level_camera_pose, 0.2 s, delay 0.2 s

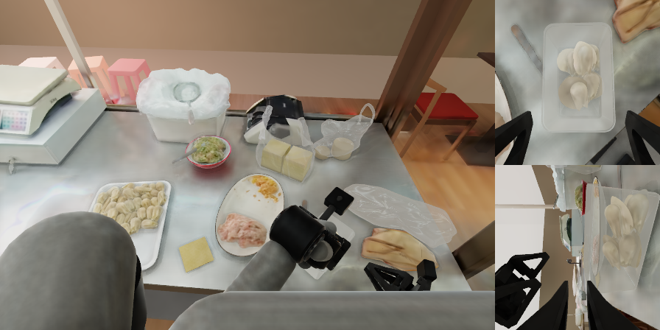R 290 584 233, -68 3 74, 3 100 -2, 16. L 165 520 280, 40 82 40, 69 1 -72, 79. Base. Camera 681, 0 71 71, 100 0 0
R573646308432503574503600498016 L541630320540582540569501428079 B500500500

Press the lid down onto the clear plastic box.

R573646308432503574503600498015 L546637323540583539569501427044
